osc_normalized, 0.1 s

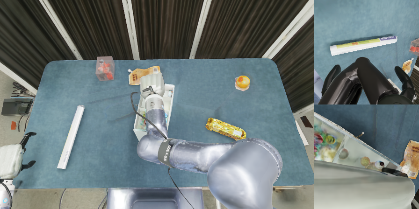R 515 12 252, 1 12 -99, 91 40 6, 55, tips -24 96 117, -43 141 131, -36 79 73, -54 75 74, -70 76 61. L 309 455 193, 41 -24 -88, 89 -8 44, 98, tips 25 77 129, 39 163 131, 40 84 70, 54 79 61, 67 79 52. Camera 203 -17 854, 40 1 -91, 1 -100 0

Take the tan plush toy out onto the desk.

[-0.002, -0.001, -0.016, 0.000, 0.000, 0.000, -0.04, 0.000, 0.000, 0.000, 0.000, 0.000, 0.000, 0.000, 0.000, 0.000, 0.000, 0.000, 0.000, 0.000, 0.000, 0.000, 0.000, 0.000, 0.000, 0.000, 0.000, 0.000, -1.00, 0.000, 0.000, 0.000, 0.000, 0.000, 0.000, 0.000, 0.000, 0.000, 0.000, 0.000, 0.000, 0.000, 0.000, 0.000]
